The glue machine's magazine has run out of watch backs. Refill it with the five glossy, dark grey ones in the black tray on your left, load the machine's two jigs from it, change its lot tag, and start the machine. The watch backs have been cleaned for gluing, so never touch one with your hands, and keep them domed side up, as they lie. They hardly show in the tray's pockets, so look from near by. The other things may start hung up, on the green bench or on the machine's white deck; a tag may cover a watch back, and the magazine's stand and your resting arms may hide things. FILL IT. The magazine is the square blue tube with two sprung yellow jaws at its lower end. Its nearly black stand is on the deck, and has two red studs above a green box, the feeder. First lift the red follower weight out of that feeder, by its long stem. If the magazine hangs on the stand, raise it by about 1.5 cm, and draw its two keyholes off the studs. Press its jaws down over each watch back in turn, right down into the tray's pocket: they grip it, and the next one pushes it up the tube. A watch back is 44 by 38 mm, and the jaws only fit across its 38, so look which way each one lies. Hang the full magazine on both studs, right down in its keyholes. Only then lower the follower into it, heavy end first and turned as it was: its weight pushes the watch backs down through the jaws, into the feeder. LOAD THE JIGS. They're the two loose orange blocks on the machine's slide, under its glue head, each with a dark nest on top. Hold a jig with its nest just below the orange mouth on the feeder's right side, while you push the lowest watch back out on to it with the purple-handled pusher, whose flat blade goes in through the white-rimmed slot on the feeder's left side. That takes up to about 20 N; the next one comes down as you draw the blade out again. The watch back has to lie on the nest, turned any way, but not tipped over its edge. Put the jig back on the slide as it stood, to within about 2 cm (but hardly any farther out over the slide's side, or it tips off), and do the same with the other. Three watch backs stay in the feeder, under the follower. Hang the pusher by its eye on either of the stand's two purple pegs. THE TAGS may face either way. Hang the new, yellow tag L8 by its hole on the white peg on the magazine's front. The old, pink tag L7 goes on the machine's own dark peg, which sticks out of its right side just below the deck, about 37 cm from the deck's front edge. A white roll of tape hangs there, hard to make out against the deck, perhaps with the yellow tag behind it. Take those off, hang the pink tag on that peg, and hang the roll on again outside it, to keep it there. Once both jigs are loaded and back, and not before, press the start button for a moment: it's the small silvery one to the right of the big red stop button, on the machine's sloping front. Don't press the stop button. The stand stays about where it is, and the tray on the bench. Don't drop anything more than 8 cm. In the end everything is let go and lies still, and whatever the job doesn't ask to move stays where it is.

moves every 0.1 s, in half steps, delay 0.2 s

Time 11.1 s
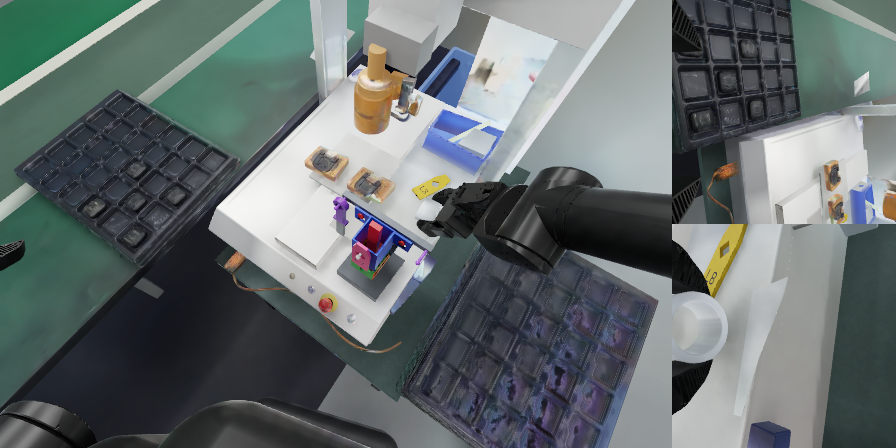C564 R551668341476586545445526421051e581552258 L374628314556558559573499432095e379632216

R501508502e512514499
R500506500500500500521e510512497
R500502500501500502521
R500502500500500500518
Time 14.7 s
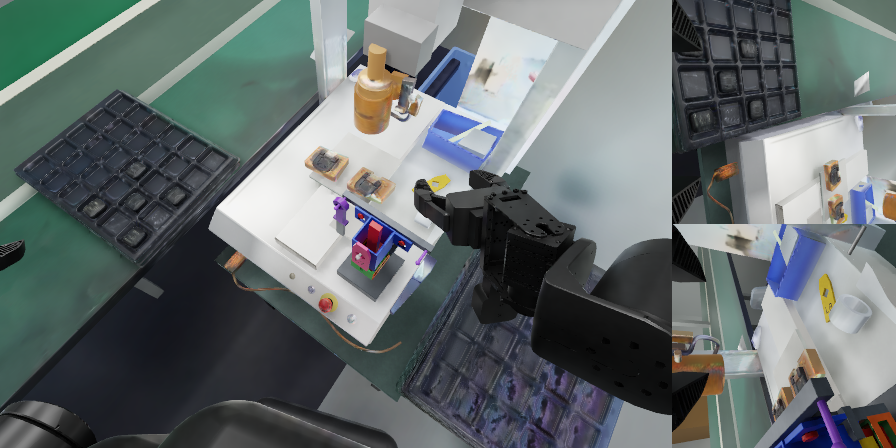C564 R544614327493558581401507486071e599535224 L374628314556558559573499432095e379632216

R498482467499510506500e508500477
R500492486e503500488
R500496497
hold
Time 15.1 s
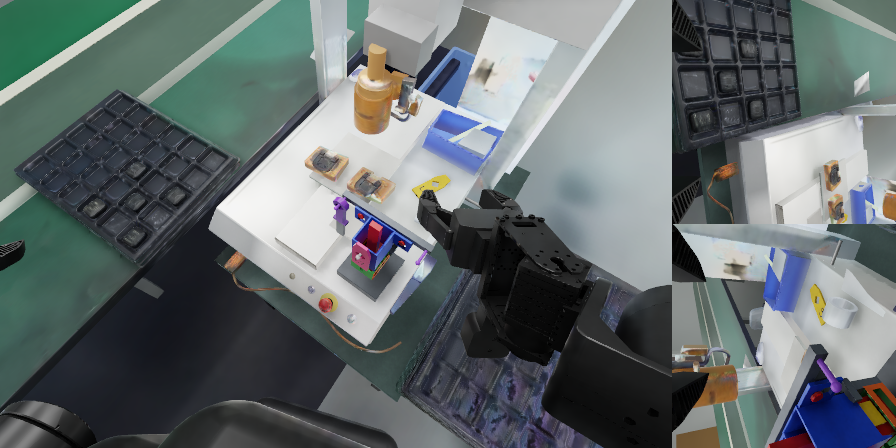C564 R544608316501558581400501501071e602535216 L374628314556558559573499432095e379632216

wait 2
R498498504500504500500e496498508
R490496514498512501500e485494530
R476498525498520504500e470490561
R458502527497528507500e454494587
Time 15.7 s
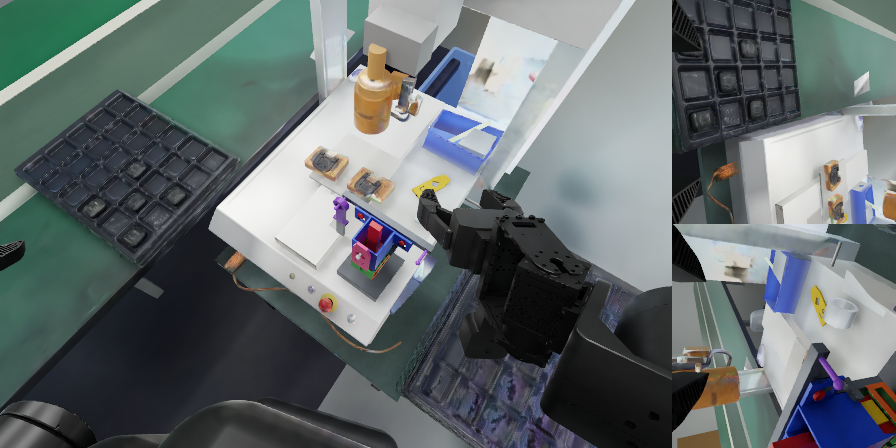C564 R544607317503559581400500504071e601534218 L374628314556558559573499432095e379632216

R438518517490534510500e442504608
R416536496480538514500e431520620
R400550470473540517500e425536622
R389562441467538519500e422550615
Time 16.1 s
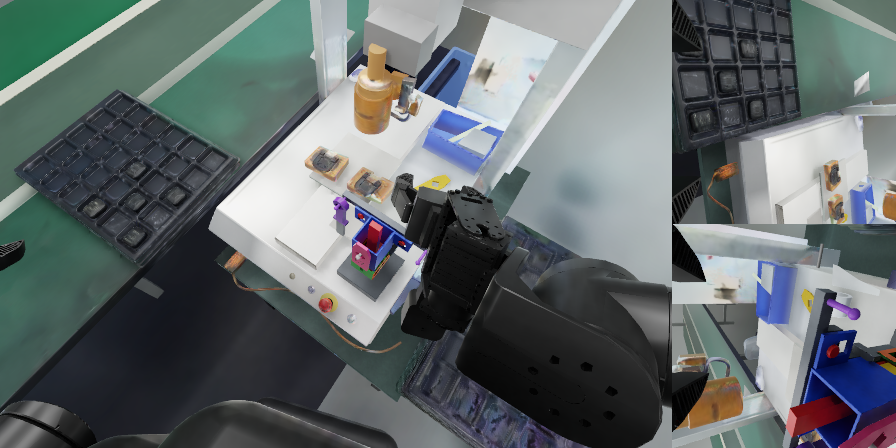C564 R536609320519564575404496528071e591534234 L374628314556558559573499432095e379632216

R390562419460534519500e426560599
R401554406457528516500e435560578
R421538417465520513500e449550556
R448522444479510508500e467532533
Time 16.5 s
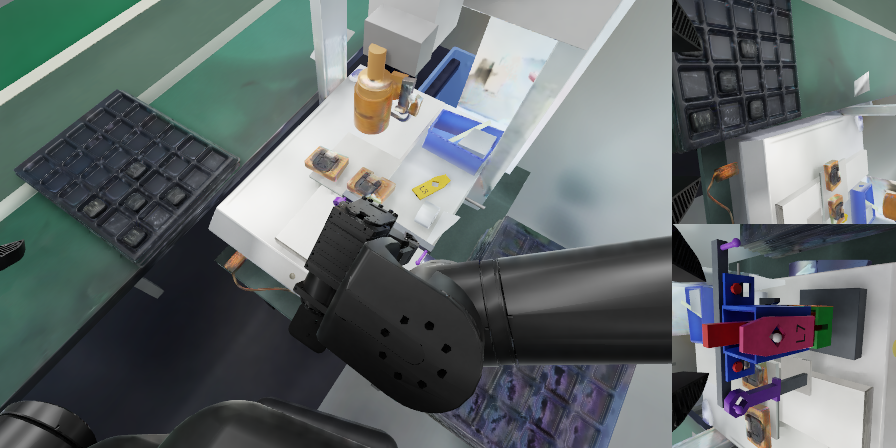C564 R517621307529582549416497555071e577543255 L374628314556558559573499432095e379632216

R477508477491504504500e487514512
R494502495
hold
hold
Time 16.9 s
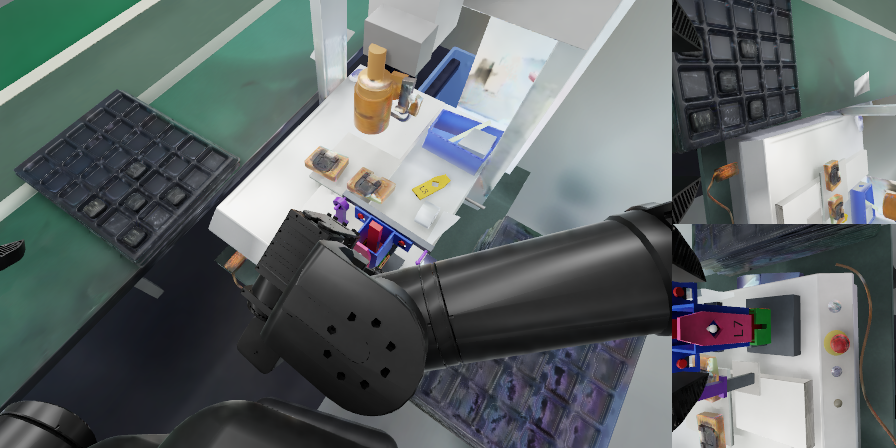C564 R508625297528589535421501561071e571549262 L374628314556558559573499432095e379632216

hold
R501512504500502500479
R503522508502502499479
R504524509502500499483
R506524508502500499489e490492500
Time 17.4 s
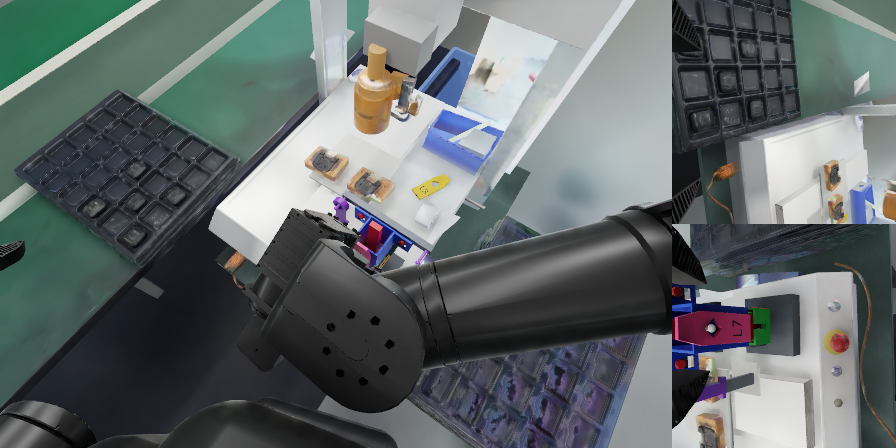C564 R508626298528589535421501562063e570549262 L374628314556558559573499432095e379632216

R506524508502500499494e490492500
R509520509
R509520509
R505514507
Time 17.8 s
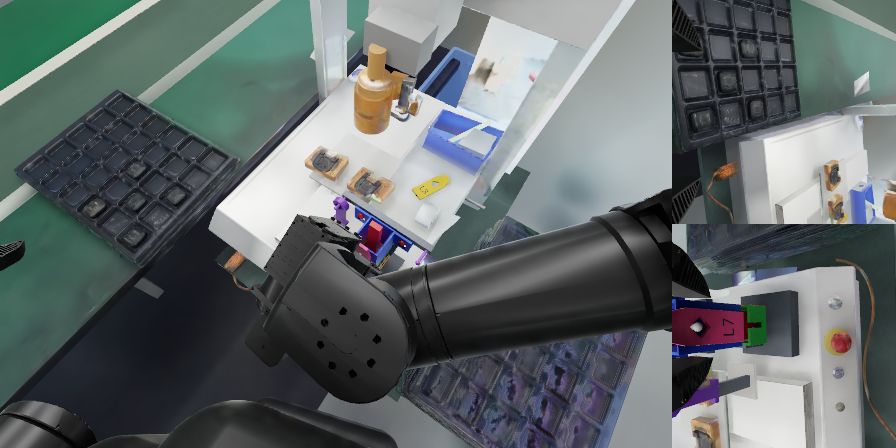C564 R509631299529589536421501562048e569549263 L374628314556558559573499432095e379632216

R502508503
R501506504
R500504503500500500476
R500502503500500500476
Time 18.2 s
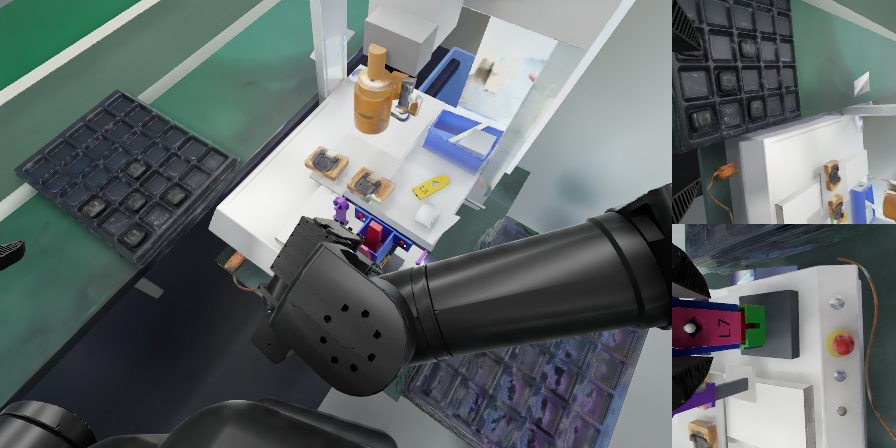C564 R510633300529589536421501562047e569550263 L374628314556558559573499432095e379632216

R498502501500500500481
R500502500500500500490
R500502500500500500490
R500502500500500500490
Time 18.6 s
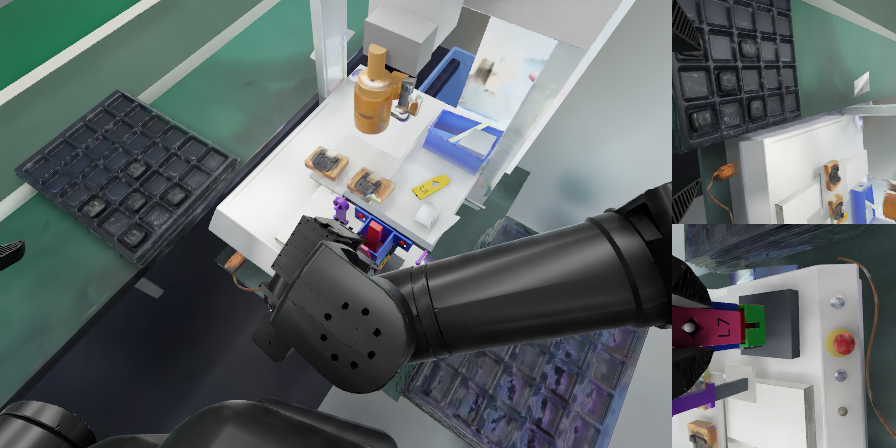C564 R510633300529589536422501562033e569550263 L374628314556558559573499432095e379632216

R500498500
R500494500
R500492500
R500490500
R498492497
R494494492
R493496490
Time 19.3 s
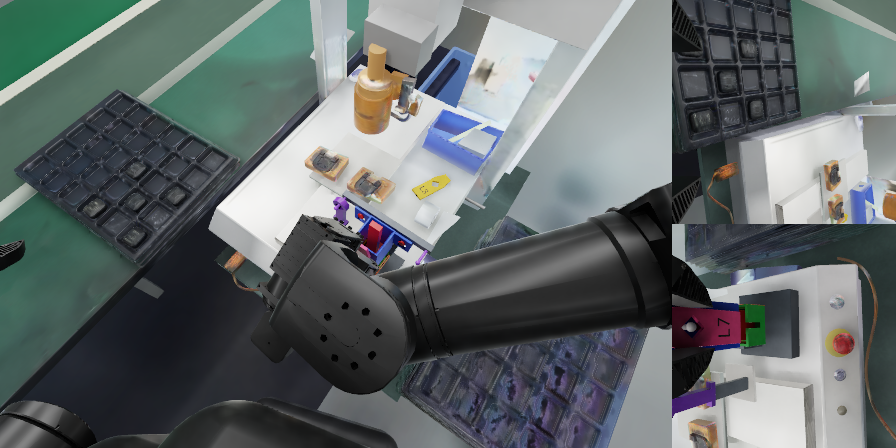C564 R510633300529589536421501562033e569550263 L374628314556558559573499432095e379632216

R493498490
R493498490
R495498489
R496498491
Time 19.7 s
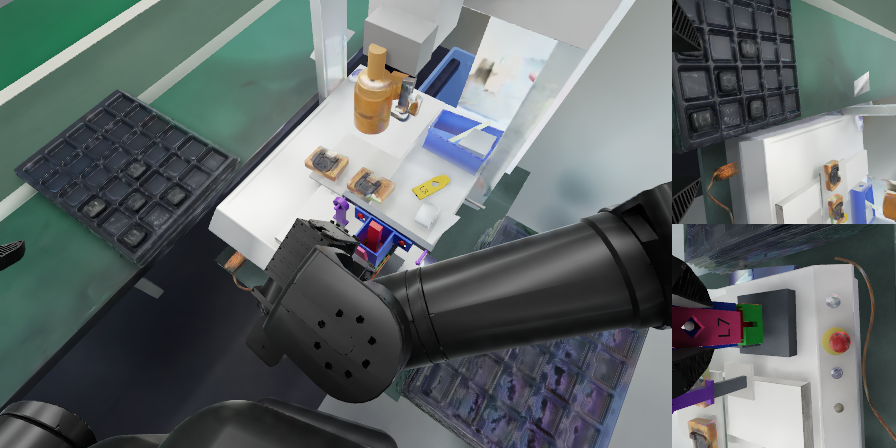C564 R509632299529589536422501562033e568550263 L374628314556558559573499432095e379632216

R496498491
R494498492
R495498493
R498498494
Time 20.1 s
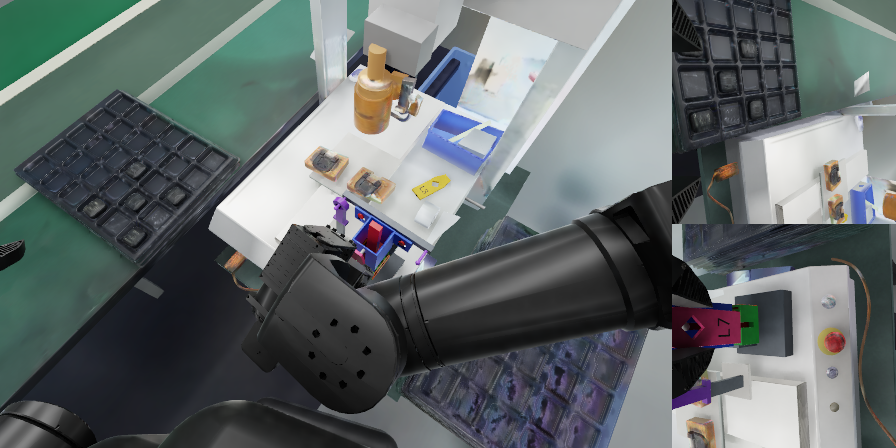C564 R508632297529589536422501562033e567549264 L374628314556558559573499432095e379632216

R498498494e493488497
R497498492e493488497
R497496495
R497498495
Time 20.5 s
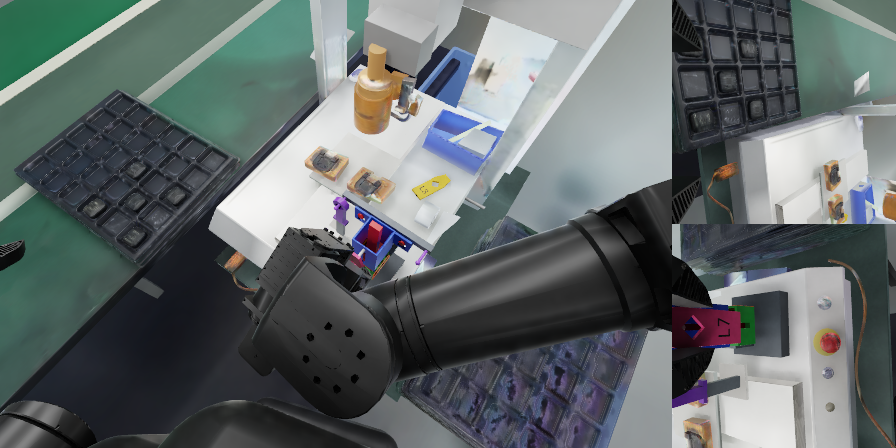C564 R507632296529589535422501562033e566549264 L374628314556558559573499432095e379632216

R497498495
R498498494
R497498492
R497498492
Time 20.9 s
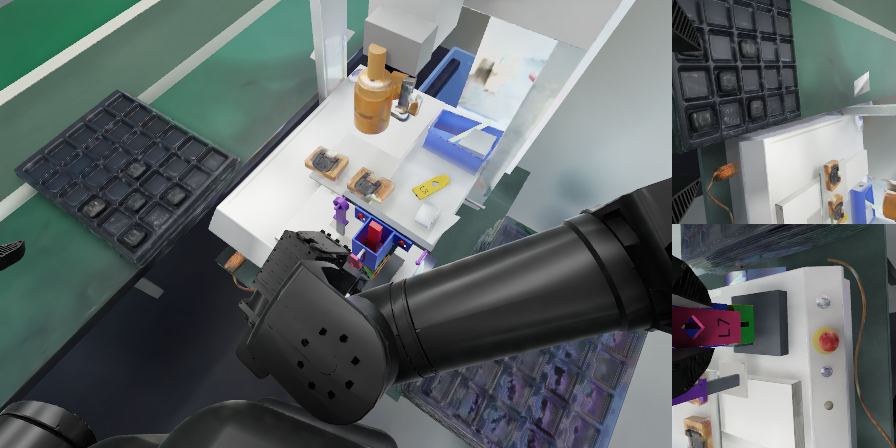C564 R506632296529589536422501562033e565548264 L374628314556558559573499432095e379632216

R498498494
R499500496
hold
hold
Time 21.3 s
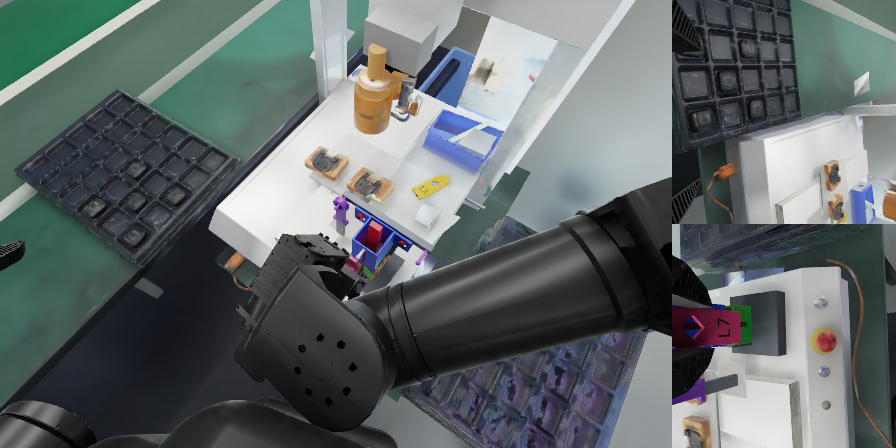C564 R506632295529589536422500562033e565548264 L374628314556558559573499432095e379632216

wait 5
R491502504502494506490e513506498
R468506513506482525490e546528496
R441506520512470548490e585554488
R426498513514464561490e604572477
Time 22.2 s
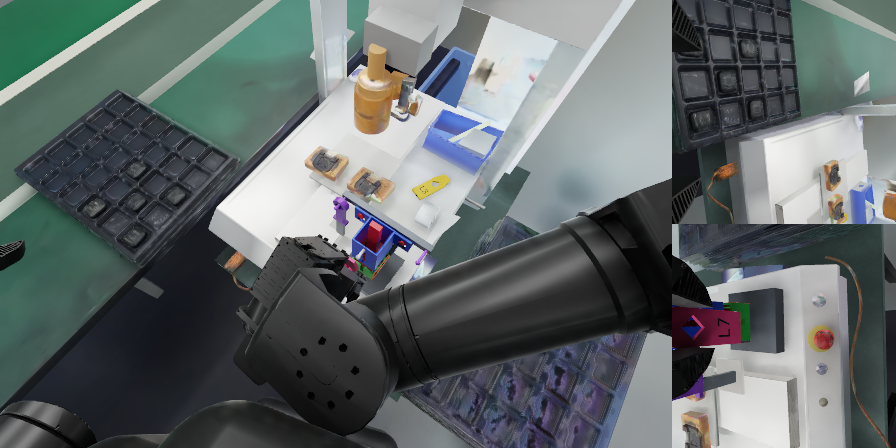C564 R504632296524589538419496559033e567550264 L374628314556558559573499432095e379632216

R427486501515464563490e604578467
R443476492516472553490e586568463
R467480489510484535490e553546472
R487492492503494515490e522520487
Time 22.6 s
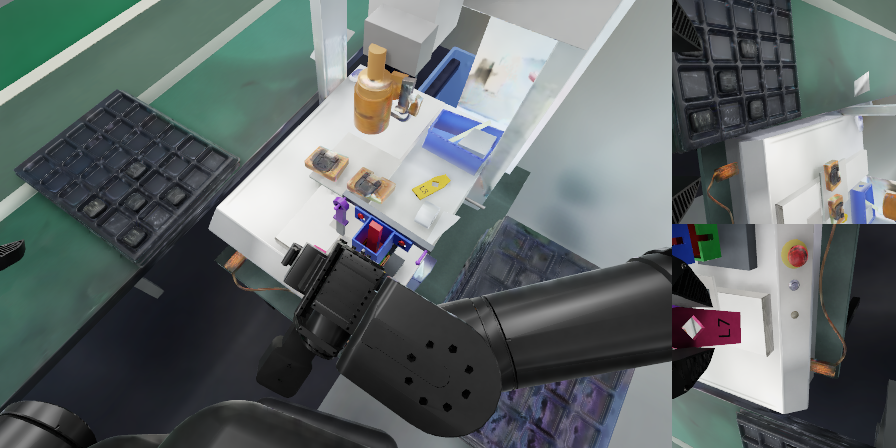C564 R489630298476584549417456535033e585562259 L374628314556558559573499432095e379632216

hold
hold
hold
hold
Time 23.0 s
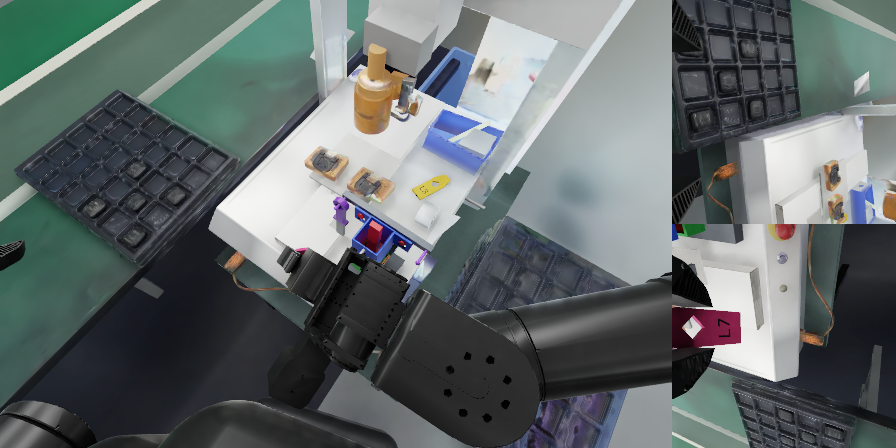C564 R487629297465580549421447530033e590566256 L374628314556558559573499432095e379632216

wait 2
R500496507503500500490e502498499
R501490526511498502490e505494494
R506484553520494503490e511488487
R516476577528492502490e516484481
R526470595536490502490e518480477
R534468599540486498490e522476472
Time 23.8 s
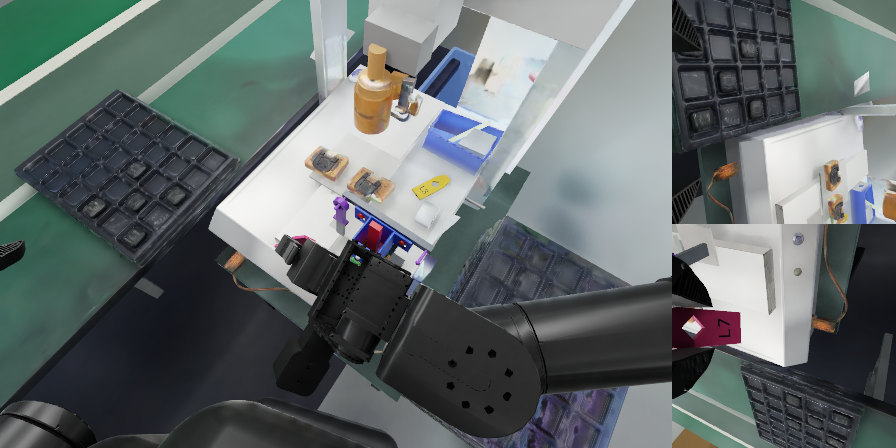C564 R486626304461573556421442520033e592565255 L374628314556558559573499432095e379632216

R548470601543484494490e524474468
R563476595543480489490e526474464
R582488584542476483490e529474457
R599504570535474477490e529474455
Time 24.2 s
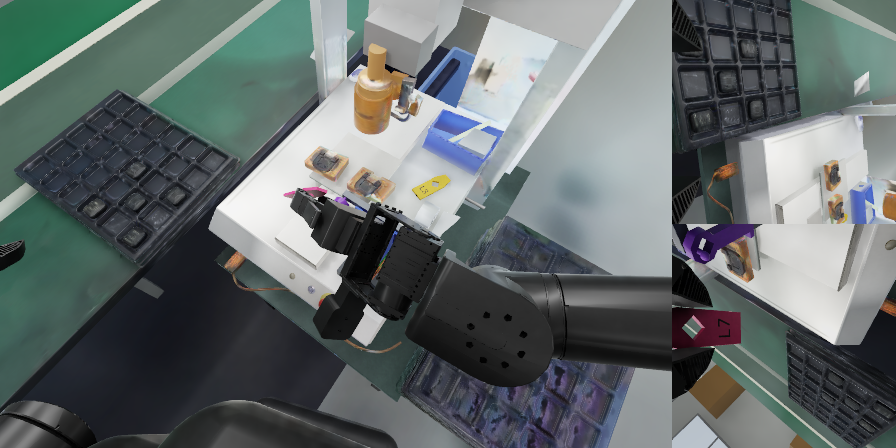C564 R491618323452554570420441491033e596561249 L374628314556558559573499432095e379632216

R619522553526472471490e530476452
R637540537518472467490e528480450
R657556520510476463490e526482450
R670568501500480463490e524486451
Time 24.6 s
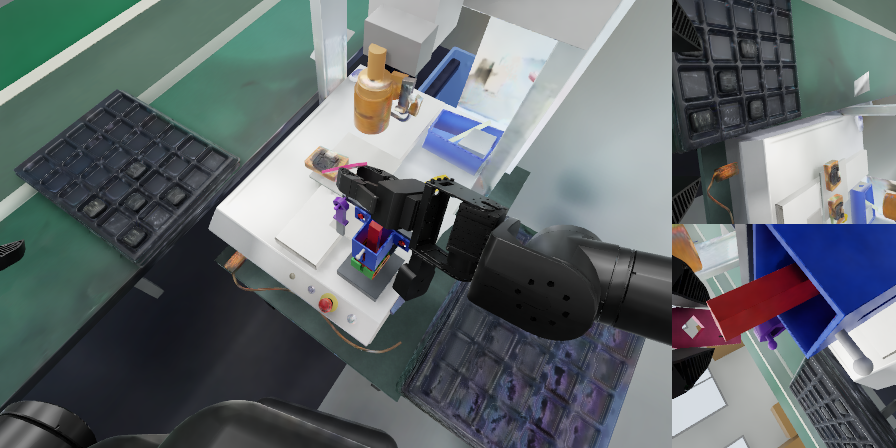C564 R510620334443545569418460459033e602556240 L374628314556558559573499432095e379632216

R678572484492484464490e522490452
R679570473487490468490e520492456
R670564462483494473490e517494461
R655554456481496477490e514496465
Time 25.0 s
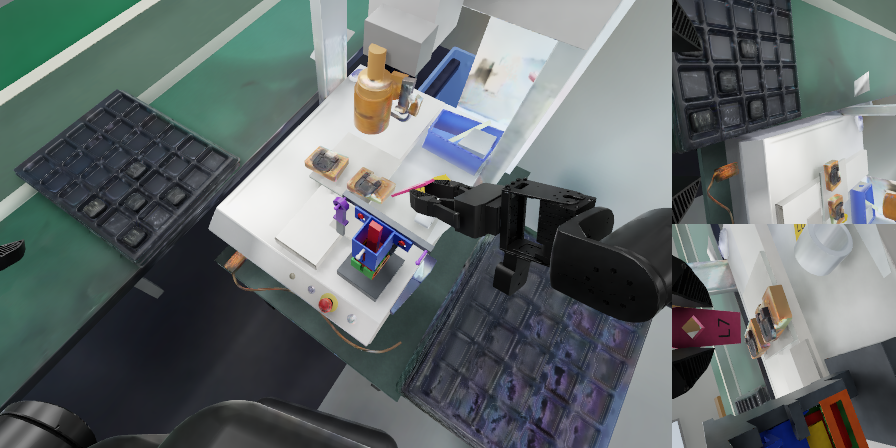C564 R542634332446560558419480445033e607554231 L374628314556558559573499432095e379632216

R630542459482500481490e512498472
R597528467488502487490e509500479
R559516480493502493490e505500487
R527506493e501500494
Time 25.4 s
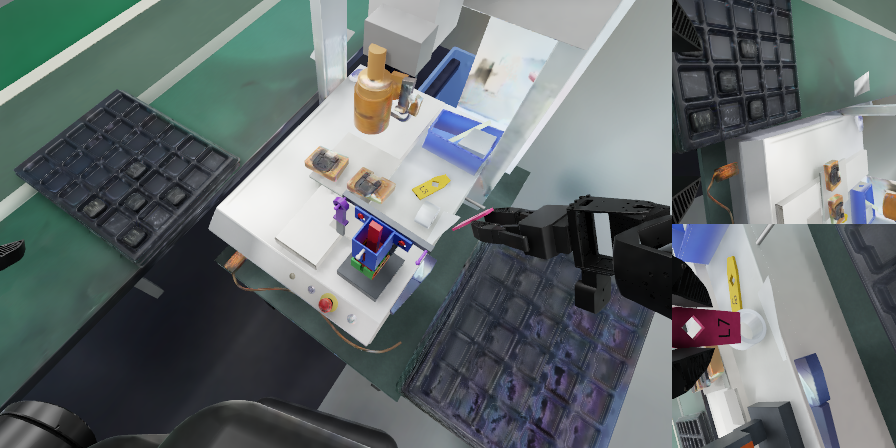C564 R570645323454575547419485444033e610553224 L374628314556558559573499432095e379632216

R510498500
R506498501
R504498502
R504500502
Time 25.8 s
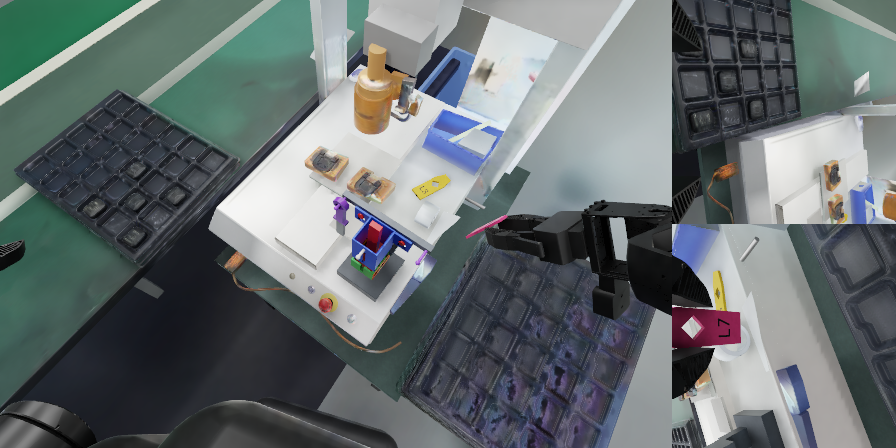C564 R575646321456577546418486445033e610553223 L374628314556558559573499432095e379632216

R504500502
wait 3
R509506506502498496490e499502506
R530522528503494488490e493510525
R552544552505488477490e487522551
R561562572507482468490e480538571
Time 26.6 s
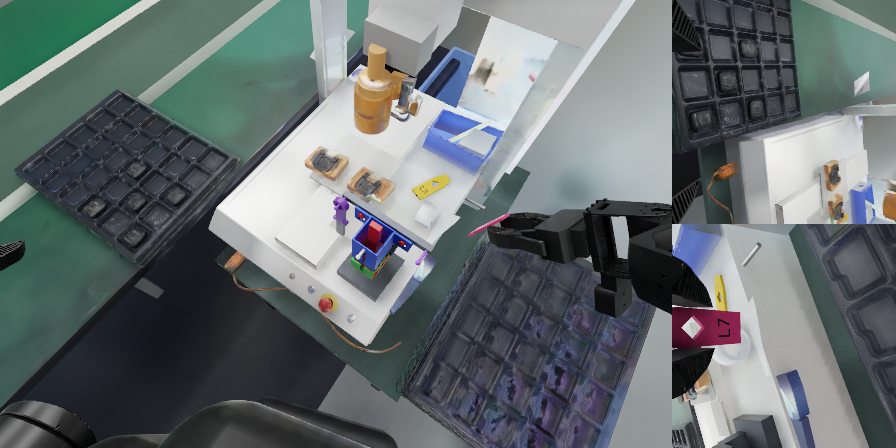C564 R576646321456577546418487444033e610553223 L374628314556558559573499432095e379632216

R560578577507476465490e472554581
R549590576506472467490e468568582
R535598563502472469490e466578576
R519594548499476474490e465578562
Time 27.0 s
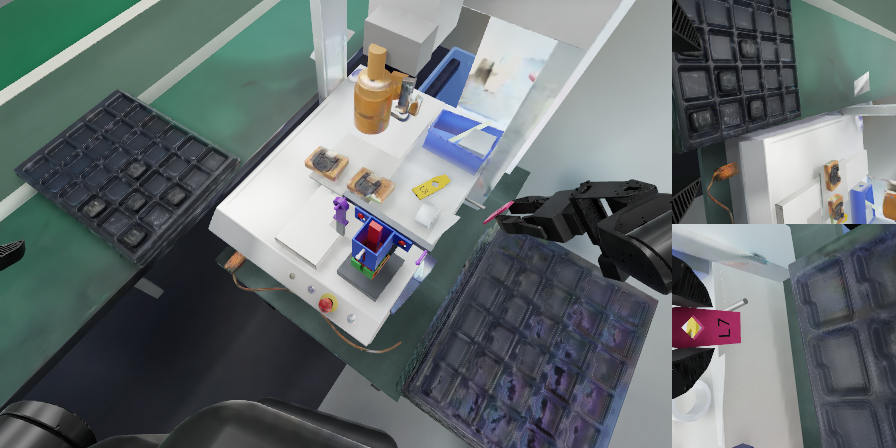C564 R589660336469584545428510431033e605562238 L374628314556558559573499432095e379632216

R509580530499482481490e471566545
R503550518500488490490e481544526
R502522506e493520510
R501504504
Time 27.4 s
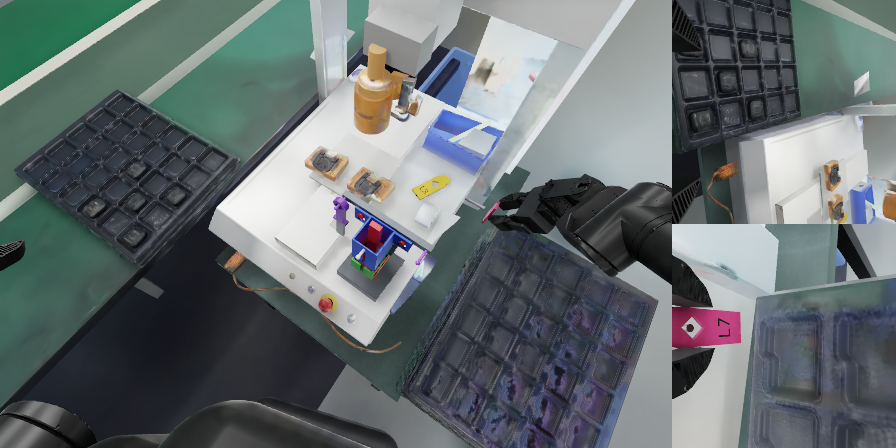C564 R593677345477588540443521421033e599575249 L374628314556558559573499432095e379632216

hold
R496500501
R496500501
R496500501
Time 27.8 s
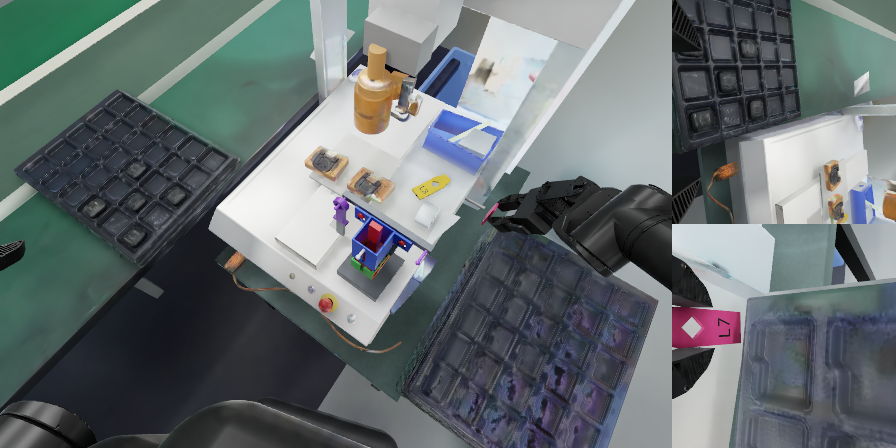C564 R594678345477589540444522420033e599577250 L374628314556558559573499432095e379632216

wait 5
R493498505501500502490
R485496510502500503490
R484496512
R488498511
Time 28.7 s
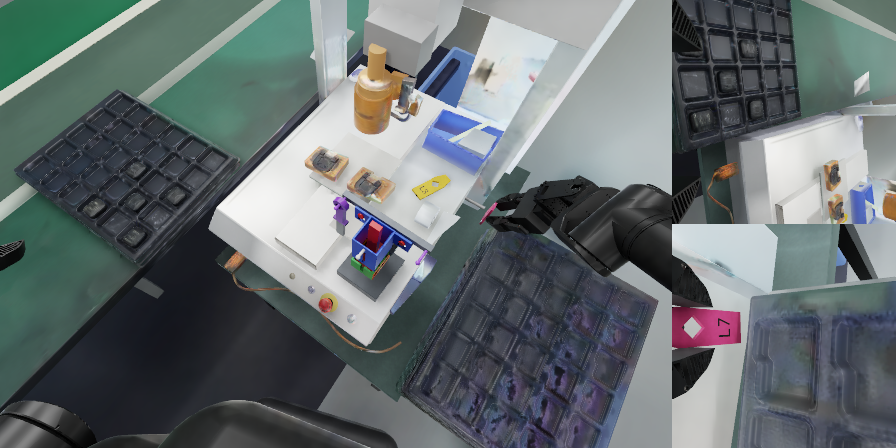C564 R592678346476588540444522420033e598577250 L374628314556558559573499432095e379632216

R491498509
R491500509
R491500509
R491500509
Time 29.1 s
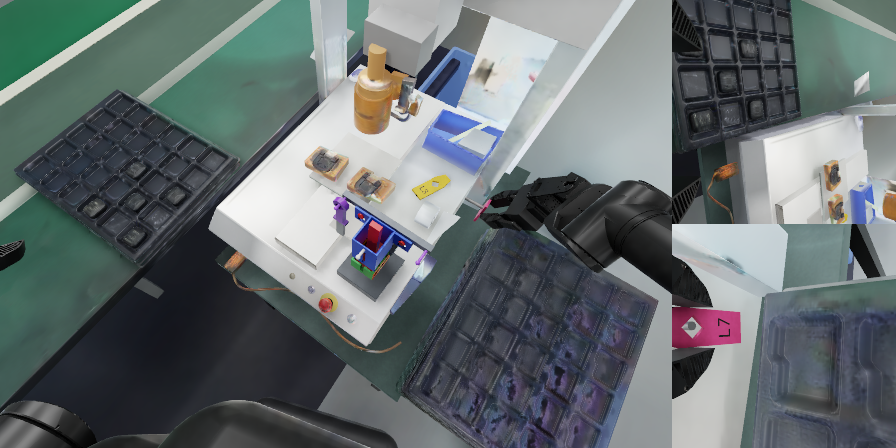C564 R589678347476588541444522420033e597577251 L374628314556558559573499432095e379632216

R493498510
R493498510
R491498509
R491500509
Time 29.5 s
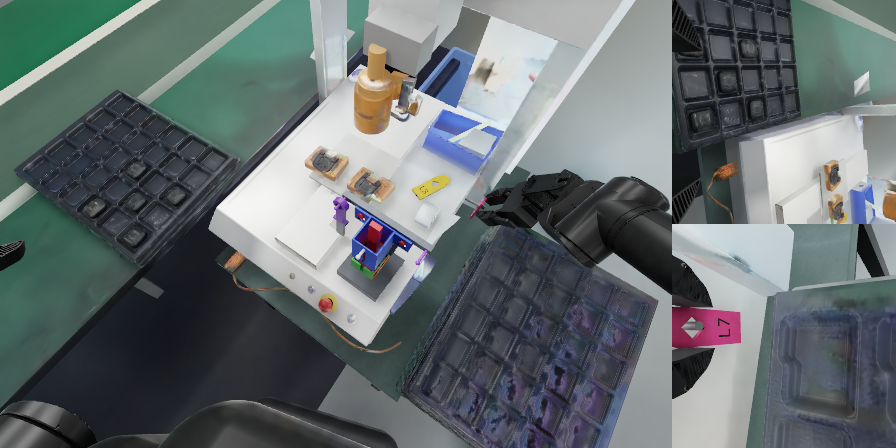C564 R587678349476588541444522420033e596578253 L374628314556558559573499432095e379632216

R491500509
R491500509
R496498505
R496498505
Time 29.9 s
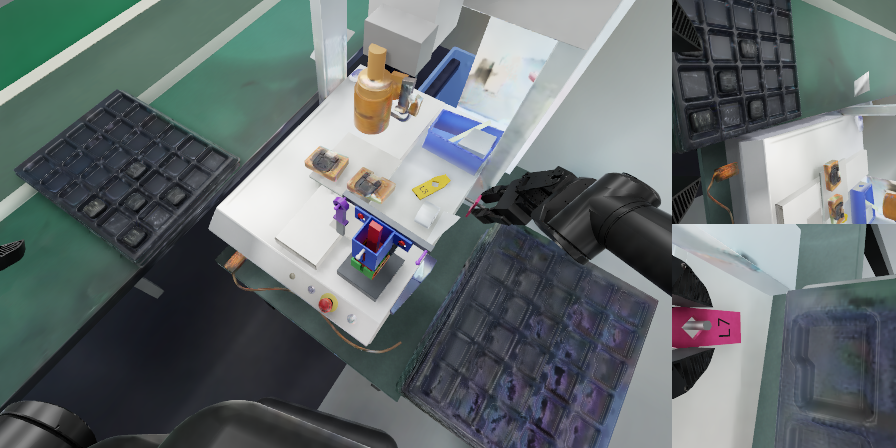C564 R585678351476588541444522420033e594578254 L374628314556558559573499432095e379632216

R497500507
R494498509
R495500506
R496500505
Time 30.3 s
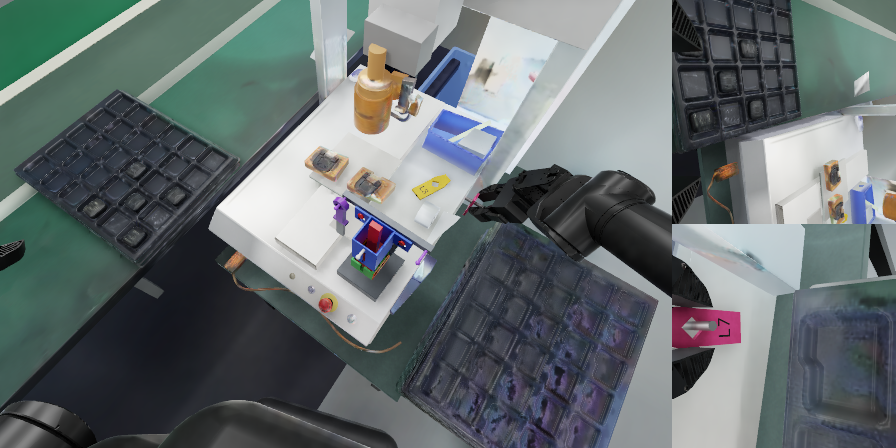C564 R584678352476588541444522420033e594578255 L374628314556558559573499432095e379632216

R496500505
R498498504
hold
R500498503
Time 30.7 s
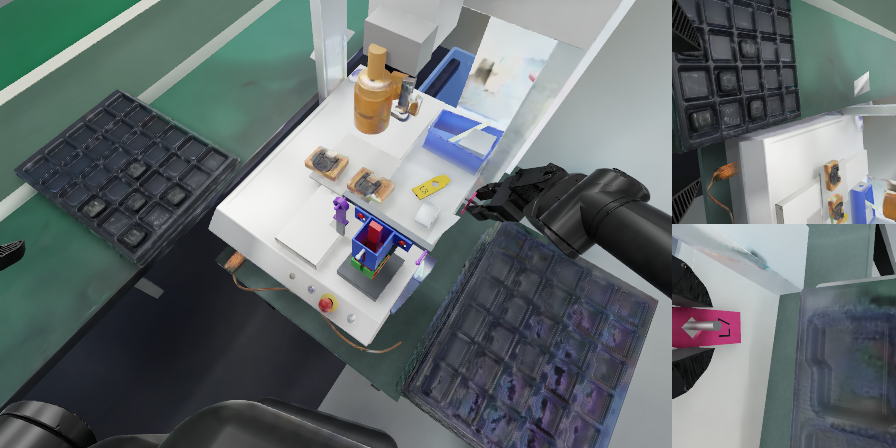C564 R582678353476588541444522420033e593579256 L374628314556558559573499432095e379632216

R498498504
R496498505
R499500506
R498500504
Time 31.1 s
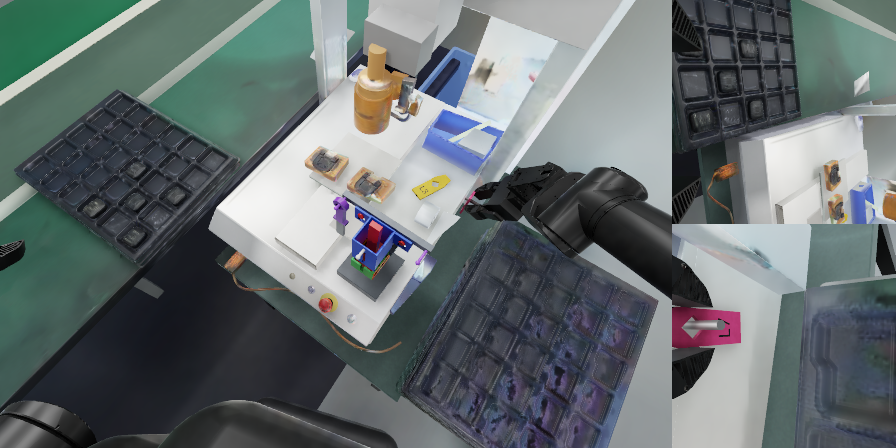C564 R581678353476588541444522420033e592579256 L374628314556558559573499432095e379632216

hold
R500500503
R500502503
R501504502
R503506500
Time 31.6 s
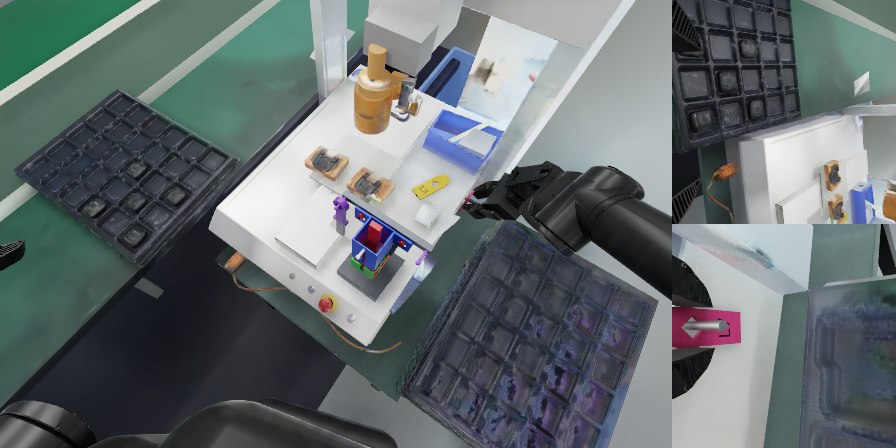C564 R581678354476588541444522420033e592579257 L374628314556558559573499432095e379632216

R503504500
hold
hold
hold
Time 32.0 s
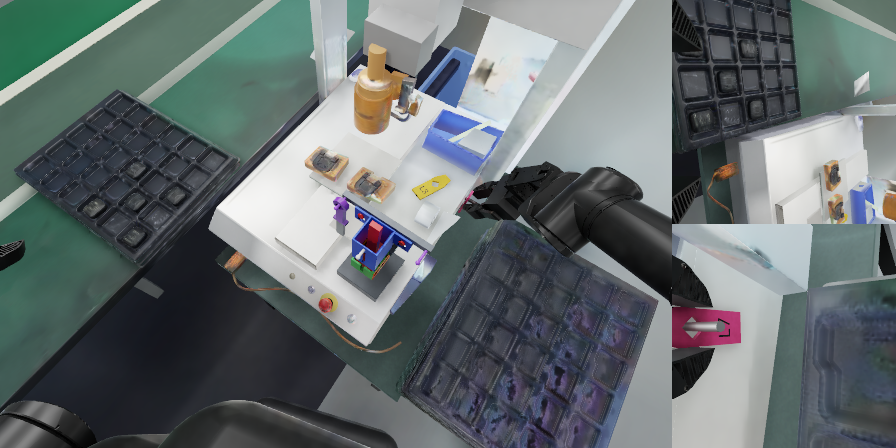C564 R581679354476588541444522420033e591580257 L374628314556558559573499432095e379632216

hold
R499502498500502500514
R499502498500500500513
R499500498500500500511
hold
R504498502
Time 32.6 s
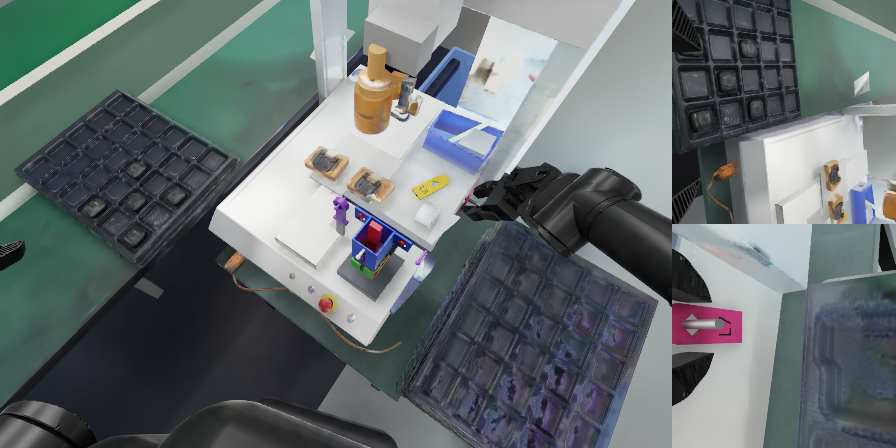C564 R581679354476588541443522420043e591580257 L374628314556558559573499432095e379632216

hold
hold
R505486497
R507476493
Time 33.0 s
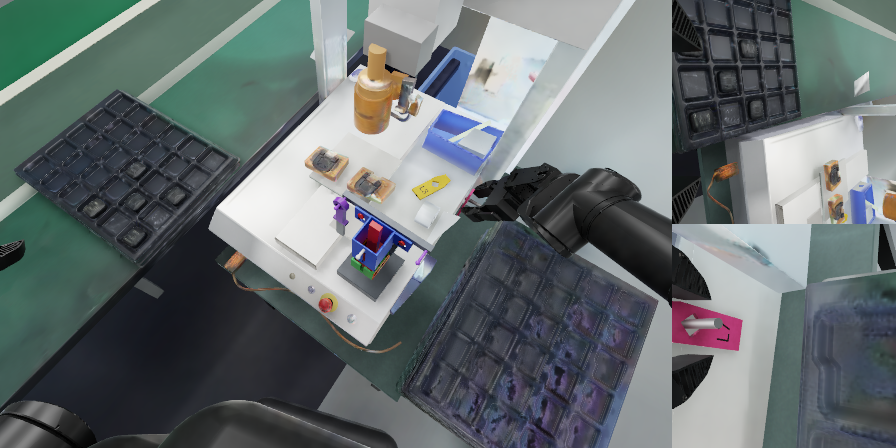C564 R581679354476588541443522420045e592579257 L374628314556558559573499432095e379632216

R507472490
R505474487
R505474487
R506474488
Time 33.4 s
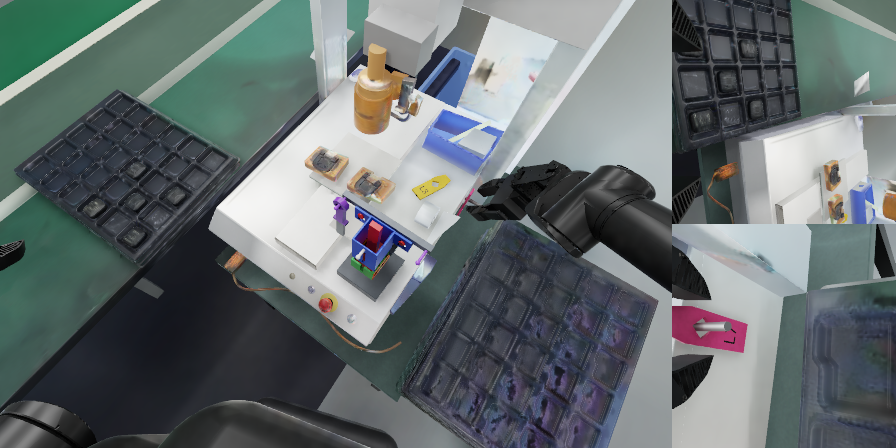C564 R582675352476588541443522421045e594576255 L374628314556558559573499432095e379632216

R506478491
R503488493
R498498497
hold
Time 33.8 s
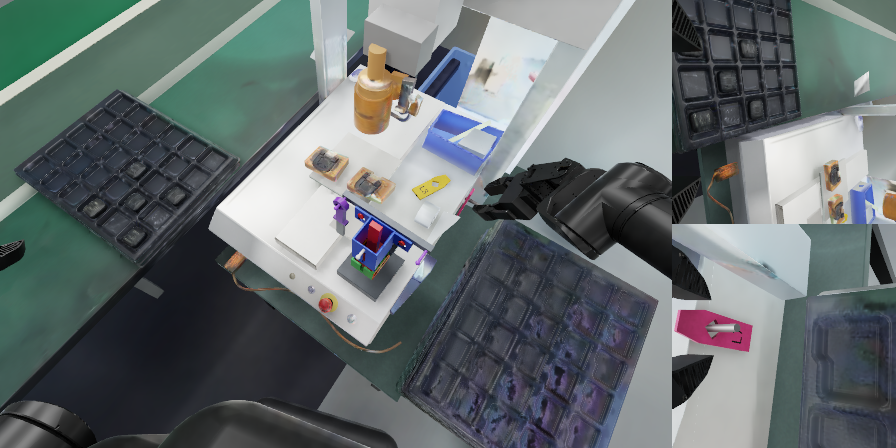C564 R584670350476588542443522421045e596573252 L374628314556558559573499432095e379632216

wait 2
R490496497501500502500e503498498
R465482493502504503500e507486490
R438462485503506505500e513474481
R413444478505504504500e515466477
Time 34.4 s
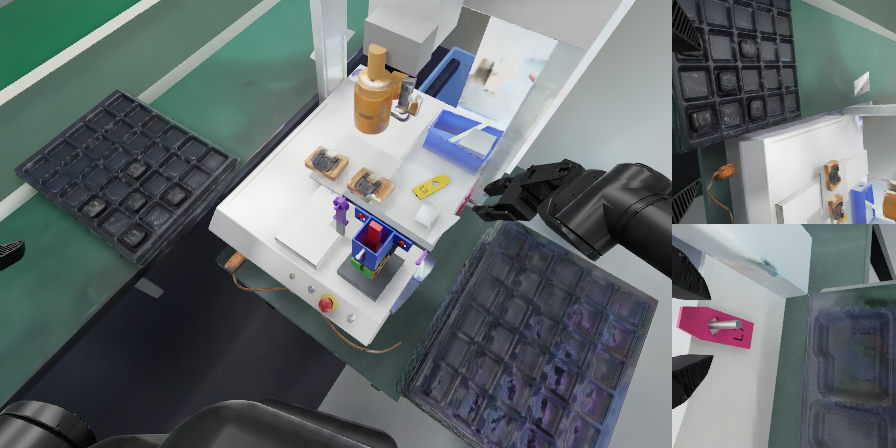C564 R583670349476588542442522421045e597571251 L374628314556558559573499432095e379632216

R414440468506502501500e517464473
R424444466506500498500e514470475
R450460474e510480483
R475480489e504492492
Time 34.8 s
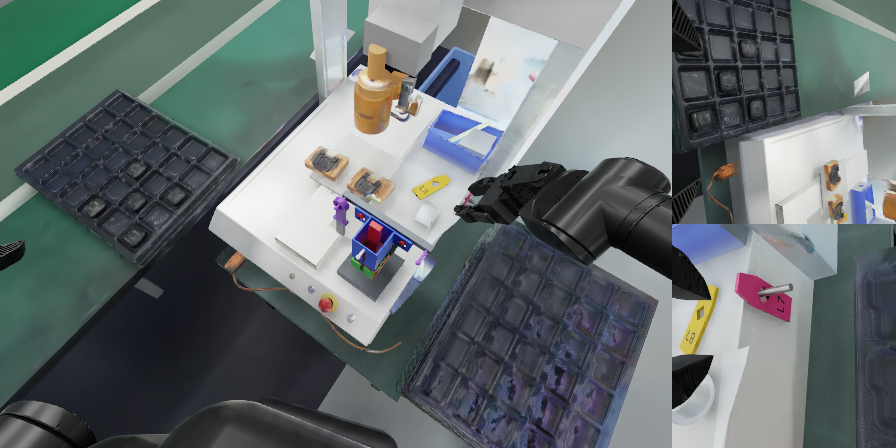C564 R570662345478586545439524424045e600566247 L374628314556558559573499432095e379632216

R494494499
hold
hold
hold
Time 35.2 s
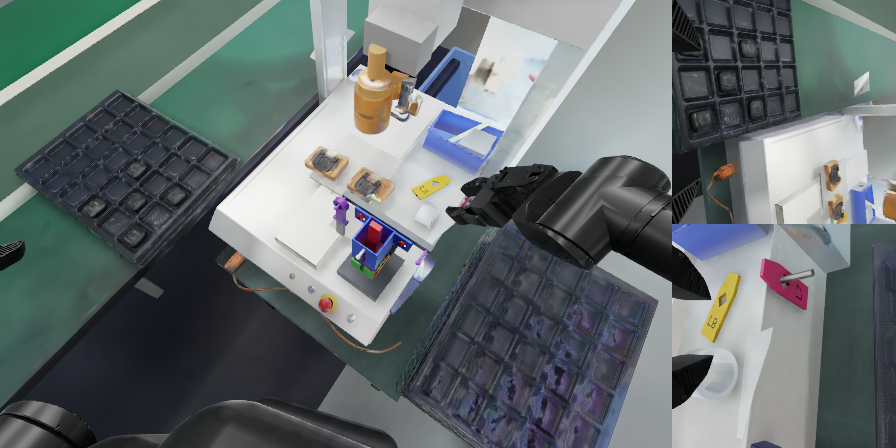C564 R564657342478586547440525425045e601564245 L374628314556558559573499432095e379632216

R475506489500496497500e493494505
R436524465498488494500e482484516
R422530453495486493500e477482519
R458518469495492496500e488490511
R491504491
hold
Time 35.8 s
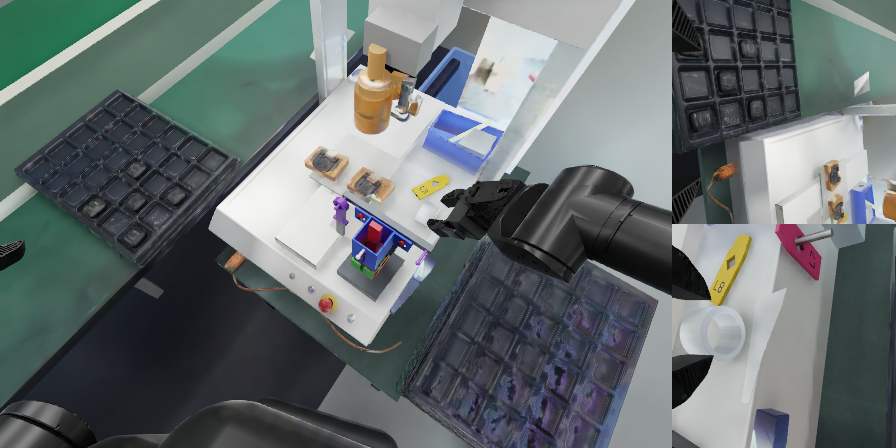C564 R555661337478587545445527421045e598562248 L374628314556558559573499432095e379632216

hold
hold
hold
R498508504500500500519
R496516508500500500519
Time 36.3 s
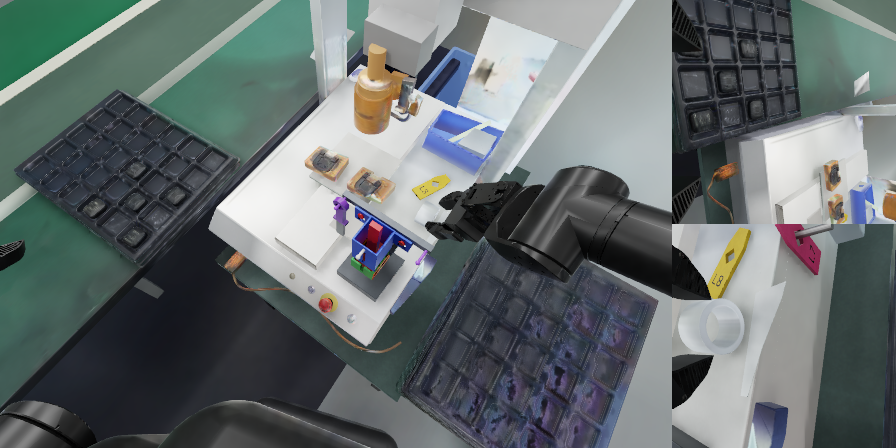C564 R554661335478587543445526420045e598562248 L374628314556558559573499432095e379632216

R493524510500500500522
R494524512502500499513
R494524512502500499508
R495522511
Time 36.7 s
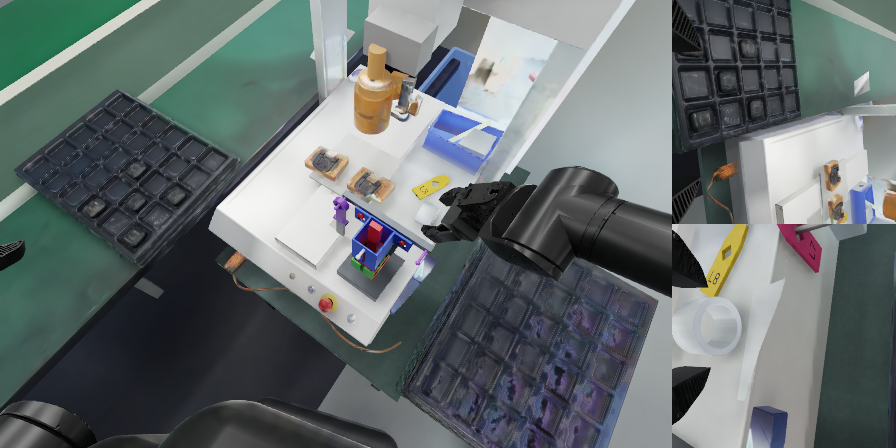C564 R553664337478587543445526420066e596563250 L374628314556558559573499432095e379632216

R497520510
R497516510
R496510505
R496510505
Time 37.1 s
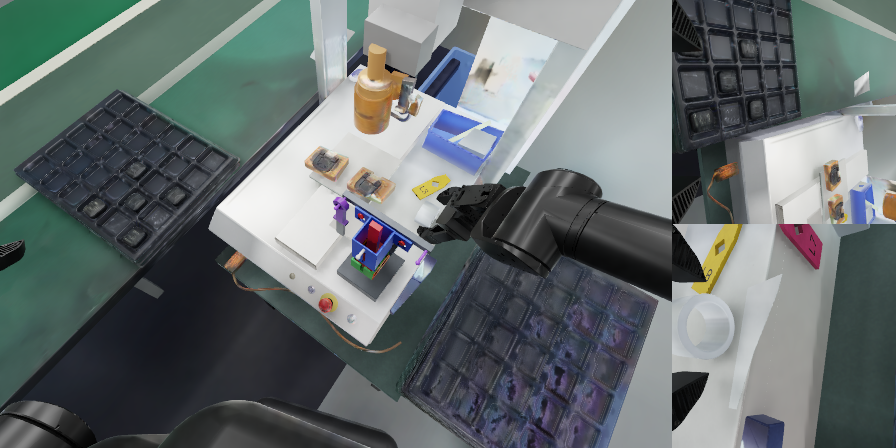C564 R552668339479587544445526421071e595566252 L374628314556558559573499432095e379632216

R497512507
R497512507
R500508503500500500470
R498504501500498500470
